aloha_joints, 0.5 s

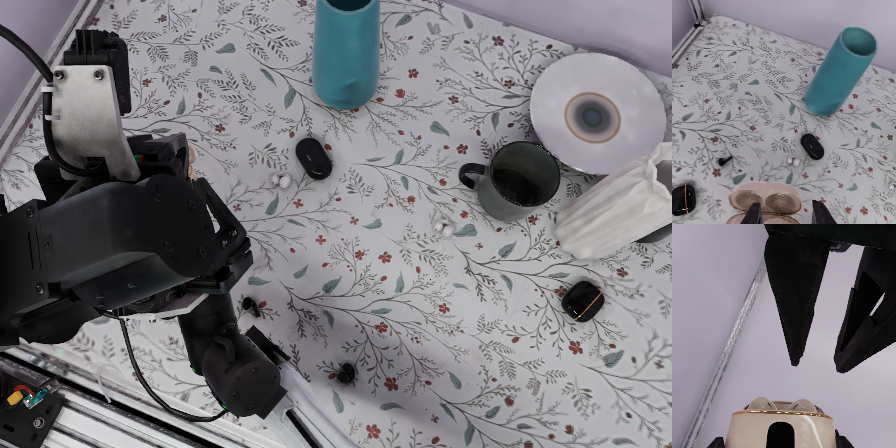R joints 71 159 120 85 30 -50, 287 187 266, 66 41 63, 27 -91 30, 54. L joints -53 96 110 -78 -44 -64, 305 187 331, 76 17 -63, 31 -94 12, 25. Camera 185 -14 757, 25 10 -96, 37 -93 0
[-0.921, 1.672, 1.919, -1.358, -0.775, -1.114, 0.27, 1.245, 2.781, 2.101, 1.485, 0.525, -0.867, 0.58]

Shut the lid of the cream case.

[-0.653, 1.679, 2.112, -1.519, -0.288, -1.031, 0.27, 1.145, 2.785, 2.097, 1.482, 0.130, -1.015, 0.53]
